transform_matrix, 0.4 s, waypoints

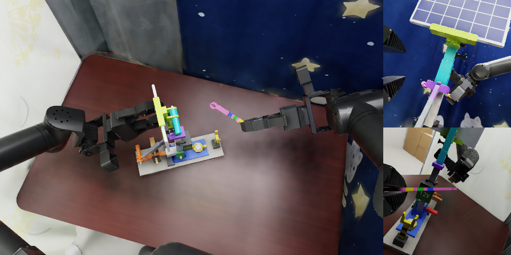R 476 -54 198, -32 89 -33, 56 -10 -82, 5. L 453 177 219, 49 -83 27, -10 -37 -93, 34. Camera 148 14 969, 35 9 -93, 26 -97 0
right matrix: 0.760 0.564 -0.323 0.476 0.453 -0.104 0.885 -0.054 0.466 -0.819 -0.334 0.198; gripper: 0.005
left matrix: -0.864 -0.100 0.493 0.453 -0.428 -0.366 -0.826 0.177 0.263 -0.925 0.273 0.219; gripper: 0.034

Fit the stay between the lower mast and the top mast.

right matrix: 0.277 0.850 -0.448 0.453 0.686 0.152 0.711 -0.057 0.673 -0.504 -0.541 0.255; gripper: 0.000
left matrix: -0.861 -0.102 0.498 0.451 -0.428 -0.381 -0.819 0.177 0.273 -0.919 0.285 0.218; gripper: 0.035
